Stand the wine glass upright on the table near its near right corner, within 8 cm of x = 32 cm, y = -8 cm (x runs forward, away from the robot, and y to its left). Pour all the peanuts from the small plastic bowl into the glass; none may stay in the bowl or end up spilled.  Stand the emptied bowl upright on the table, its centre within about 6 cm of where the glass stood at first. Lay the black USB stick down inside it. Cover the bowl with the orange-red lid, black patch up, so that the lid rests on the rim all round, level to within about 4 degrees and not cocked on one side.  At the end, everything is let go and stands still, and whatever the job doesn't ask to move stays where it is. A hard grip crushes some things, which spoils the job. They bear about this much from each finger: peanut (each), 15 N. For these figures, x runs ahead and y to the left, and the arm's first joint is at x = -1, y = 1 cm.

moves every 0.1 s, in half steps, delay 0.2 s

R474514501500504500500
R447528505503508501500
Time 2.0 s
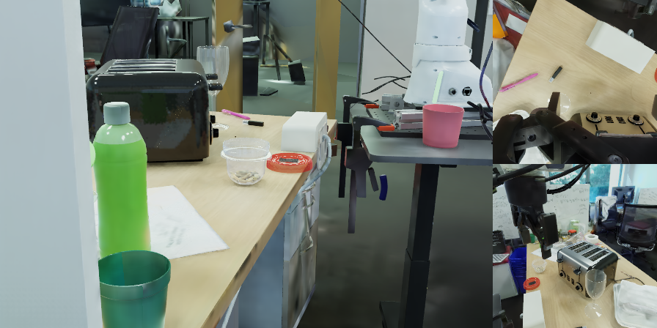C517 R529498605501600493518493402089e645408598

R443532505503508501500
R429538506503510498500
R417540504503512498500
R410538504503514498500
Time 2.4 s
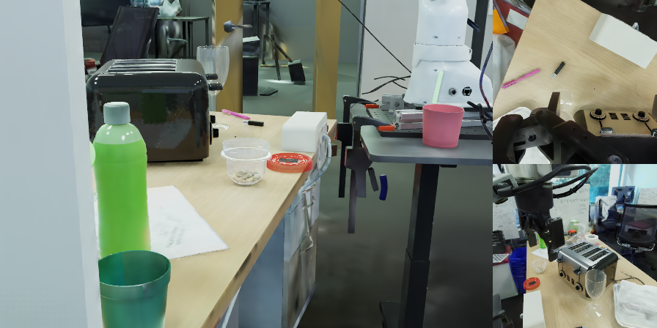C517 R525501606500600494517494402089e641406598

R403540504503514498500
R399542502503516498500
R401540501502516499500
R401542501502516499500
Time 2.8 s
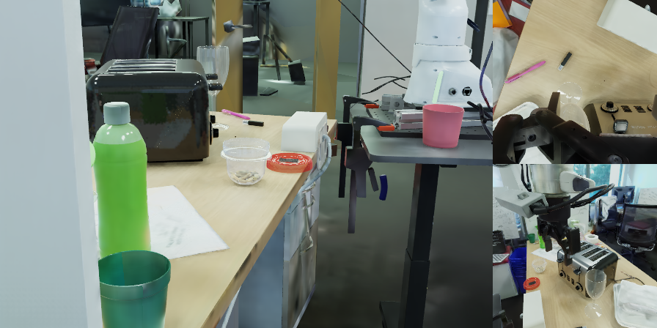C517 R514508607500600496512496401089e627403598

R400542499502516499500
R402540500502516499500
R400542499502516499500
R404540498502514499500
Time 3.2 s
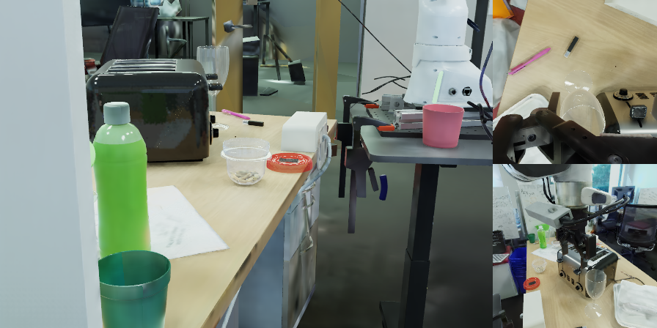C517 R501515609500600498505498400089e611402598

R411536498500514500500
R426528498500512500500
R436522496501510502500
R445514494499510503500
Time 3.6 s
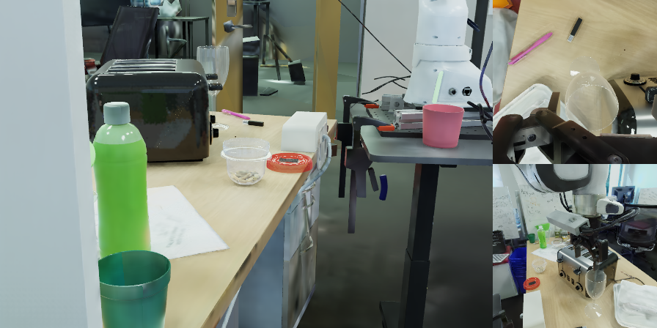C517 R490521610501600499500499400089e597404598

R452510494499508503500
R459508494499508503500
R464506493498508501500
R465506492498508501500
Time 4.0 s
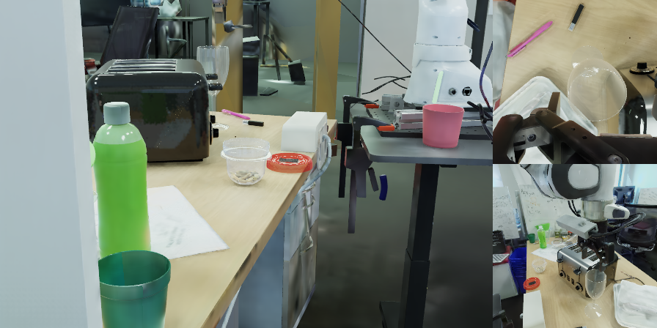C517 R483525610501600500497500400089e590406598

R465506492498506501500
R468506493498506501500
R470504492499506503500
R474502491499506503500
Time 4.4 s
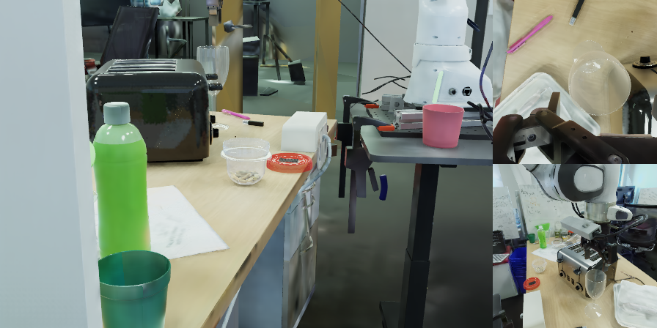C517 R480526611501600500496500400089e586407599

R482498491498506501500
R484496491
R487496492
R487496492
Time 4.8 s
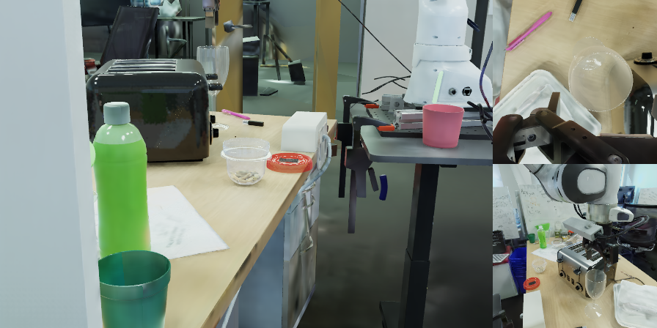C517 R479527611501600500495500400089e585408599

R490496492
R494498492
R498500494
hold
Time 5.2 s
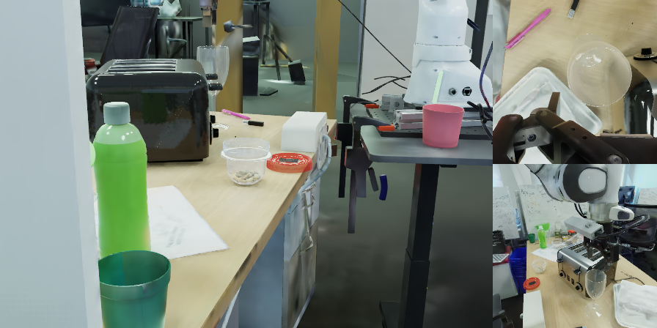C517 R477526610500600500493500400089e584408598

hold
hold
hold
hold
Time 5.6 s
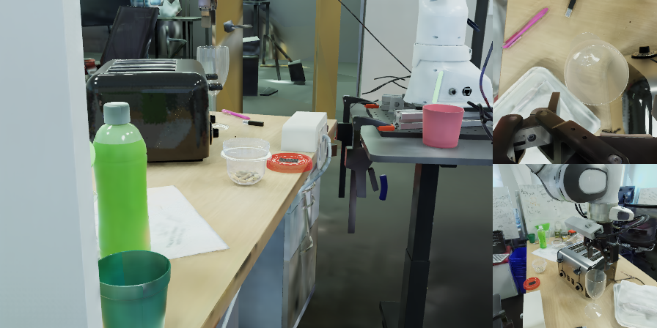C517 R477527609500600500493500400089e584409598

hold
R508518504
R513540508
R513562508
R511572509
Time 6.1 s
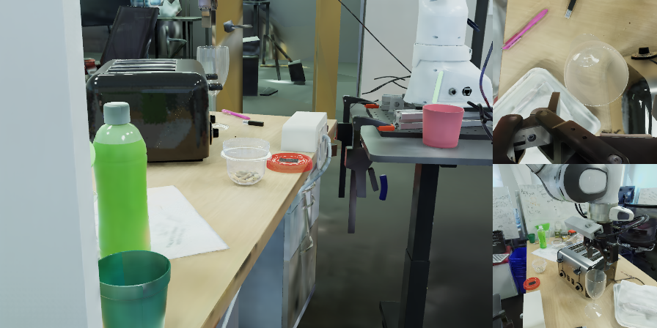C517 R477527609501600500493500400089e583409598

R508562509
R506554508
R503544508
R503536508
